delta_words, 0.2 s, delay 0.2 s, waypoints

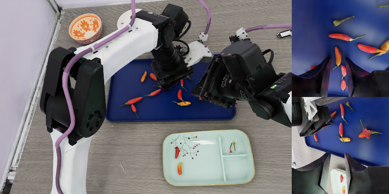R 15 612 325, -48 65 58, 76 65 -10, 27. L -78 685 406, 15 99 4, 29 -1 -96, 29. Camera 704, -18 87 46, 98 20 0

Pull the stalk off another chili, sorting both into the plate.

R up 1 tipaway 0 open 1 L right 2 away 1 ccw 1 open 1
